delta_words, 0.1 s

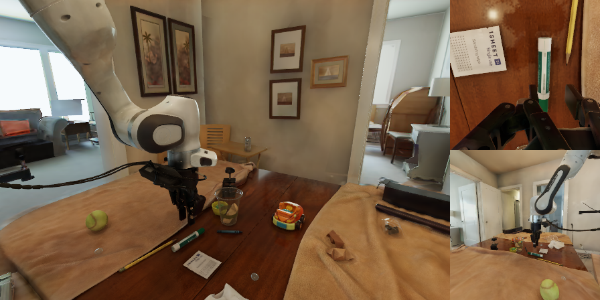R -113 362 562, -1 100 1, -76 -2 65, 36. Camera 445, 0 27 96, 100 1 0

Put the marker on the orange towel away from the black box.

R right 4 away 5 tipright 1 open 1
